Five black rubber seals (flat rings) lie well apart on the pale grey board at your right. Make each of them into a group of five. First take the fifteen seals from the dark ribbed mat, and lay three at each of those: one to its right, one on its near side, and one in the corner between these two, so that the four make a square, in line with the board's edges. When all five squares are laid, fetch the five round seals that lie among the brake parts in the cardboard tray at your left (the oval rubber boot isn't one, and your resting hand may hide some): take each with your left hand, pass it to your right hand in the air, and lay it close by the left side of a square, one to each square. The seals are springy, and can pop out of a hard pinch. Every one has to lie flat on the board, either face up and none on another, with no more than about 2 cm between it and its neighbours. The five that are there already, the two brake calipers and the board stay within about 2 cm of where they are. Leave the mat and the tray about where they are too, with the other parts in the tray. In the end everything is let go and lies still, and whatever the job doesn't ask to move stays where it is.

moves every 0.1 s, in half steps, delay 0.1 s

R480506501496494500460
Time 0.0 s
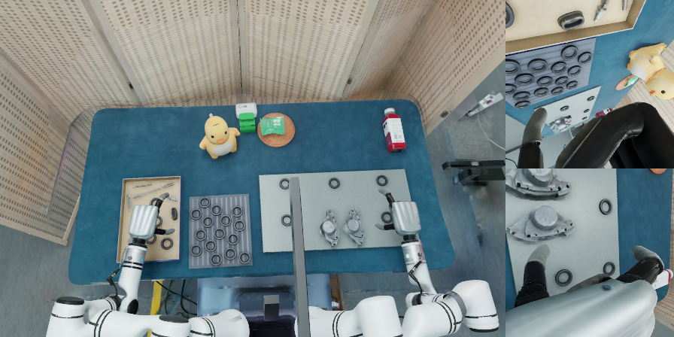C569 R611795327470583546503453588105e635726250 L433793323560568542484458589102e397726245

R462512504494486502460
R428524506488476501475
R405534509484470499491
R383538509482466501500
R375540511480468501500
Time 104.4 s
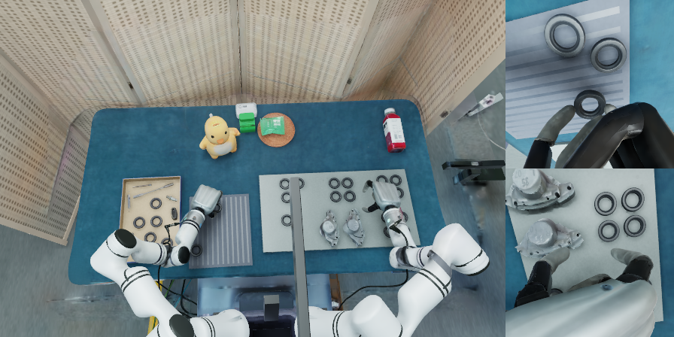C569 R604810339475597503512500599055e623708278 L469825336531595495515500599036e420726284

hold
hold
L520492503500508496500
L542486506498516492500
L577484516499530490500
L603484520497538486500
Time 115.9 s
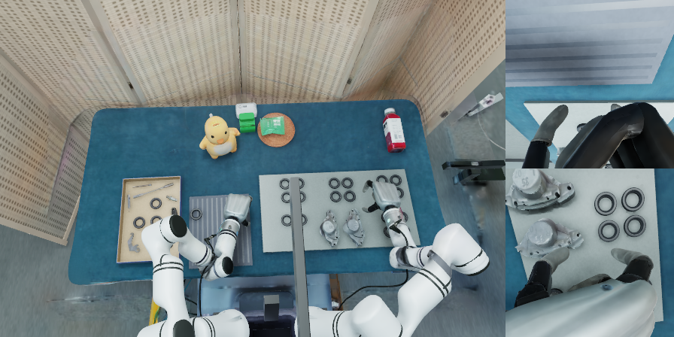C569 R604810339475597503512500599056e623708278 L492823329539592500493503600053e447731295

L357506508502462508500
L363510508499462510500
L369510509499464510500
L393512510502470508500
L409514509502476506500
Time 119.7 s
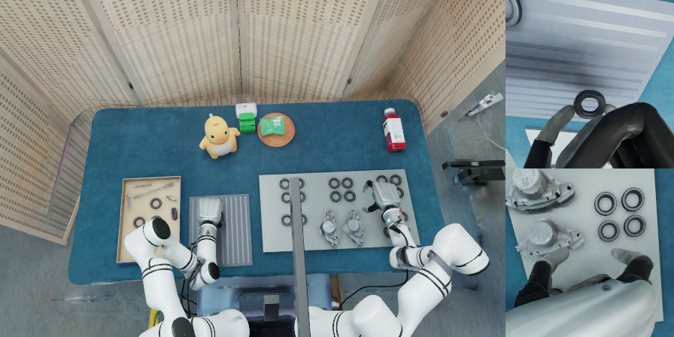C569 R604810339475597503512500599056e623708278 L480821325530595504490499599036e442731294

L648500462498552498500
L648504462498552498500
L648506466500550498500
L644514464500548500500
L640518466500548500500
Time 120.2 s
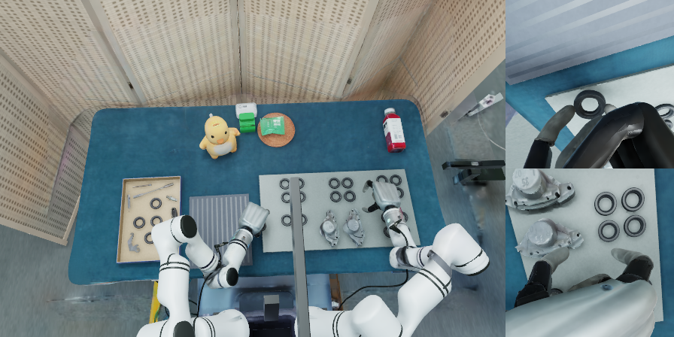C569 R604810339475597503512500599056e623708278 L518822317529595490534500594036e458732296

L616530471498538500500
L591538477498530500500
L549540485500518500500
L518536493500506498500
L500526498500500500528
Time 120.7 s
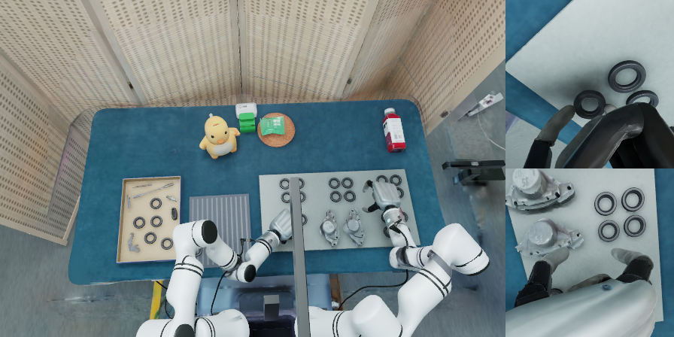C569 R604810339475597503512500599056e623708278 L537829312526595484554500584036e469735294

L500514496500502500528
L502506498500502500513
hold
hold
hold
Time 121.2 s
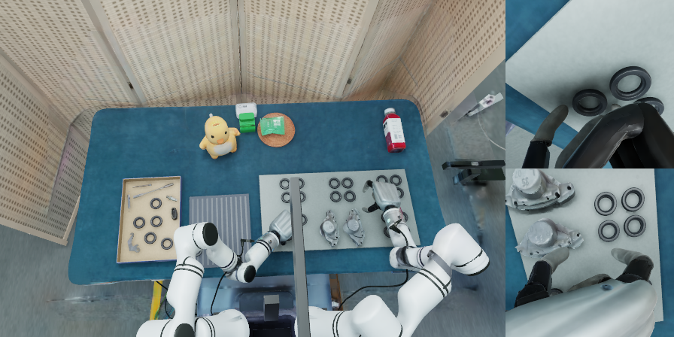C569 R604810339475597503512500599056e623708278 L537832312526595483555500584053e468736294

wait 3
L500488500
L500476500
L480464507498502496500
L457462512496504494500
L413470515494508492500
L385476514493512488500
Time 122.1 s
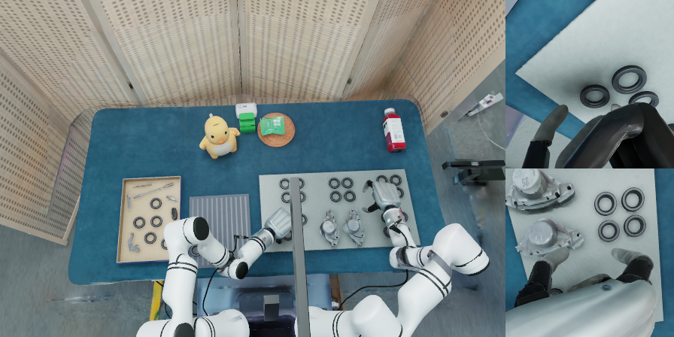C569 R604810339475597503512500599056e623708278 L529824313531593479558500582053e457730295

L357488512492508492500
L352492504494504496500
L350496490498498498500
L353500484502492500500
L355504474502484504500
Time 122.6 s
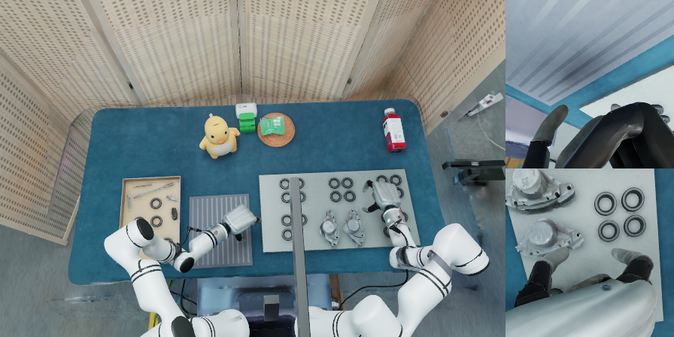C569 R604810339475597503512500599056e623708278 L493823312536590474558500581053e426724288

L358504468504478506500
L366508458505474510500
L372512455507470512500
L398514456505470510500
L418516461505474510500
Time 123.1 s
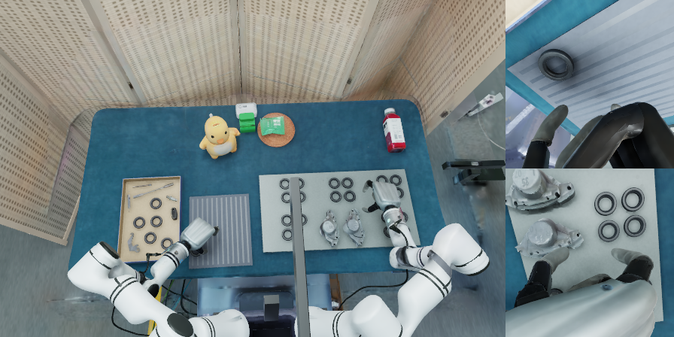C569 R604810339475597503512500599056e623708278 L460826302532594487538500593053e410724274

L451516475504482506500
L473518482500488504500
L488510495
L494502500
hold
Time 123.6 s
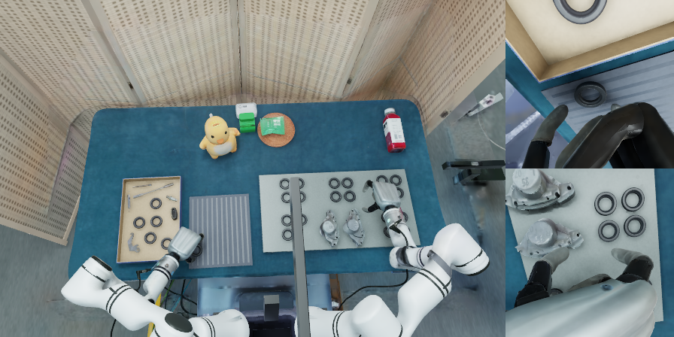C569 R604810339475597503512500599056e623708278 L452829298529595490529501596053e406729268

hold
L500510500
L500522500
L502522498
L502516500
L500510500500500498488
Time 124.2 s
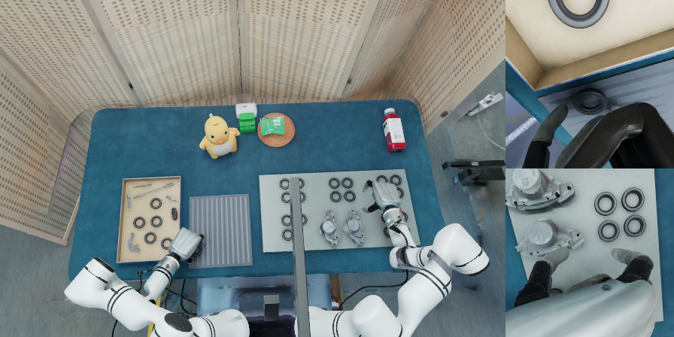C569 R604810339475597503512500599056e623708278 L452833298529595491529500596054e407731267

L500506498500500498488
L500504498500500500489
L502502498500500500492
L500502500500500500493
L500502500500500500495
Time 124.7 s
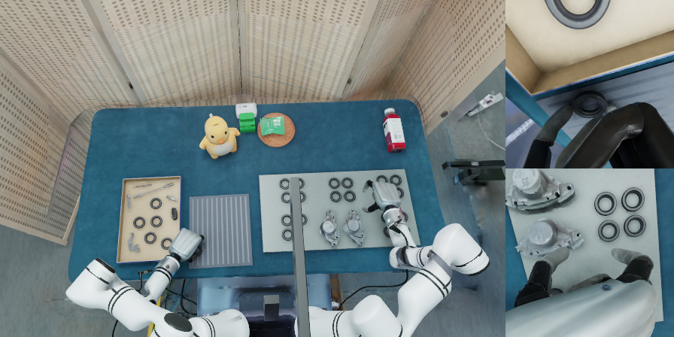C569 R604810339475597503512500599056e623708278 L452834298530595491529500596038e407732267

L500494500
L500486498
L498458500
L498434502
L498454504
